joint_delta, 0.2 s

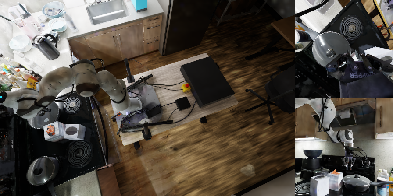R joints -9 10 0 -106 -5 112 -55, 575 -109 201, -10 -8 -99, -76 65 2, 30. Camera -43 474 1254, -13 -36 -93, -94 35 0

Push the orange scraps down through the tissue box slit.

R513495527500515514398501
